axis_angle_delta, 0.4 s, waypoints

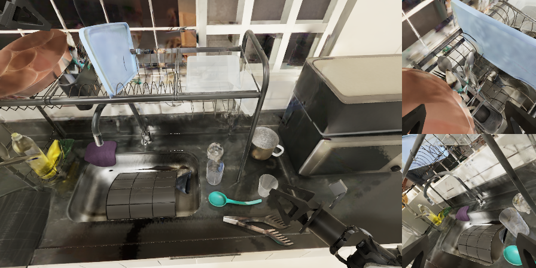R 385 -149 309, 77 64 -6, 46 -61 -64, 89. L 669 437 610, 51 -49 -71, -69 -72 0, 80. Base. Head 0 49. Camera 158 59 786, 66 -1 -75, -1 -100 0

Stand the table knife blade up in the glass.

right position: 0.0 0.0 0.0; rotation: -0.59 -0.50 0.64 0.1; gripper: 9.0
left gripper: 5.2
base: 0.0 0.0 0.0
head: 0.0 -0.1
